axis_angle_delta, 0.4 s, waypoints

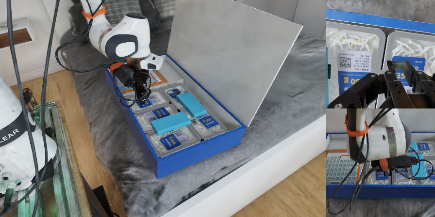R 362 254 131, -13 3 -99, -16 99 5, 22. Camera 216 -453 682, 24 72 -65, 91 -40 -11

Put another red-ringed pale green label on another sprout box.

position: 0.4 1.5 -2.2; rotation: 0.30 -0.05 -0.95 2.4; gripper: 1.2
